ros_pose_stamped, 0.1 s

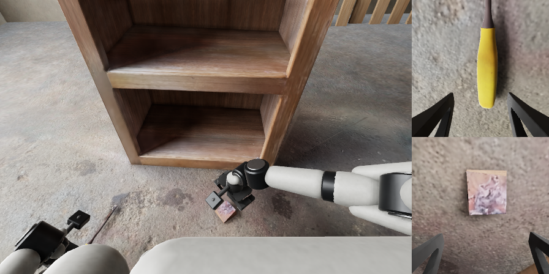R 420 -39 93, 0 -1 -100, 79 62 -1, 89. L 231 470 99, 8 21 -98, -34 -92 -22, 55. Base. Camera 64 58 770, 70 0 -71, 0 -100 0
right_pose: {position: {x: 0.4203, y: -0.0390, z: 0.0925}, orientation: {x: 0.436, y: 0.900, z: -0.005, w: 0.004}}
right_gripper: {position: 0.0891}
left_pose: {position: {x: 0.2305, y: 0.4705, z: 0.0986}, orientation: {x: -0.978, y: 0.174, z: -0.020, w: 0.109}}
left_gripper: {position: 0.0550}
base: {forward: 0.0000, left: 0.0000, turn_left: 0.000}

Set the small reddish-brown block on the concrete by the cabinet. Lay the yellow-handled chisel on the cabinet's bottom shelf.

right_pose: {position: {x: 0.4217, y: -0.0311, z: 0.0745}, orientation: {x: 0.435, y: 0.900, z: -0.004, w: 0.004}}
left_pose: {position: {x: 0.2264, y: 0.4761, z: 0.0783}, orientation: {x: -0.979, y: 0.174, z: -0.019, w: 0.107}}
left_gripper: {position: 0.0565}
base: {forward: -0.0002, left: 0.0000, turn_left: 0.000}
